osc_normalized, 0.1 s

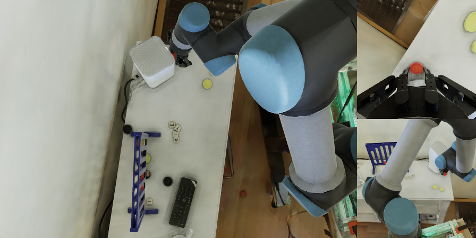R 397 -391 22, 20 6 -98, -28 96 0, 30. Camera 440 -107 1088, -1 -6 -100, -98 18 0

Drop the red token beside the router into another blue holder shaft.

[-0.055, 0.062, 0.064, 0.001, -0.071, -0.023, 1.00]
